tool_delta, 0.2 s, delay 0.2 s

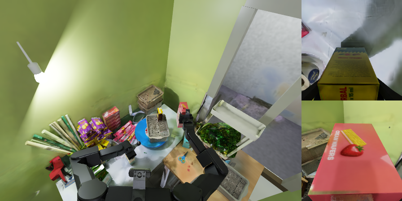R 281 946 743, -2 24 97, 100 -1 3, 51. L -147 1166 490, 5 100 6, 58 1 -81, 64. Camera 1290, 1 73 68, 100 -1 0

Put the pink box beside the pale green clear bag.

R383503528499499501459 L504503521499500501459
